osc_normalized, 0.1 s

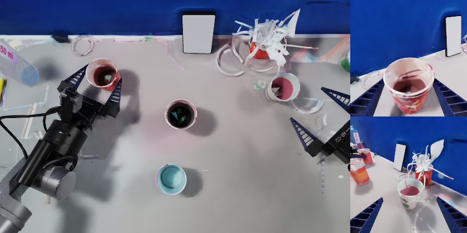R 405 -302 109, 71 67 -21, 68 -73 0, 103. L 491 191 66, 89 -40 -21, -41 -91 0, 89. Camera 299 5 857, 11 1 -99, 0 -100 -1

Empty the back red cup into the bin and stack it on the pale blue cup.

[0.000, 0.000, 0.000, 0.000, 0.000, 0.000, -1.00, -0.001, 0.003, 0.002, 0.000, 0.000, 0.000, -0.71]
